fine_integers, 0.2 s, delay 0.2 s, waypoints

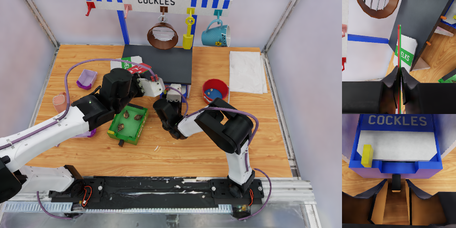R 377 -59 22, 93 -8 -36, -7 -100 3, 31. L 347 86 252, 86 -33 -39, -49 -31 -82, 5. Camera -112 -39 855, 46 -1 -89, 0 -100 2
37700,-5933,2204,25368,-626,17372,3122,34663,8574,25200,-17391,15553,-14525,495

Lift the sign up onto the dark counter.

38585,-5239,2209,25407,-790,17737,3376,34687,8597,25296,-17420,15497,-14529,0
